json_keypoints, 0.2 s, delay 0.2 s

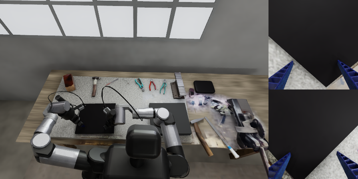R 319 209 31, 19 40 -90, 74 -66 -13, 103. L 311 457 31, 6 -22 -97, -59 -80 14, 103. Camera -105 4 1115, 57 3 -82, 4 -100 0
{"right": {"points": [296.7, 161.4, 138.8, 273.6, 249.6, 39.3, 365.2, 168.6, 22.8]}, "left": {"points": [303.1, 482.9, 147.8, 274.6, 407.8, 39.3, 346.9, 506.3, 22.3]}}

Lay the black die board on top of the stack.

{"right": {"points": [296.1, 171.7, 132.3, 272.3, 259.8, 33.0, 364.2, 179.2, 16.1]}, "left": {"points": [304.2, 472.2, 141.1, 275.4, 397.3, 32.6, 347.7, 495.8, 15.6]}}
